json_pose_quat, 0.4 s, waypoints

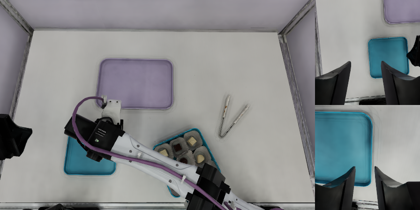R 238 163 72, 30 10 -95, -1 -99 -11, 32. L 243 352 276, 75 -7 -66, -9 -100 1, 50. Camera 145 11 760, 32 0 -95, 0 -100 0
{"right": {"position": [0.238, 0.163, 0.072], "rotation": [0.052, -0.987, 0.012, -0.153], "gripper": 0.032}, "left": {"position": [0.243, 0.352, 0.276], "rotation": [0.021, 0.910, -0.039, 0.413], "gripper": 0.050}}

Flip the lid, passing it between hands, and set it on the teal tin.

{"right": {"position": [0.229, 0.156, 0.049], "rotation": [0.021, -0.991, 0.009, -0.129]}}
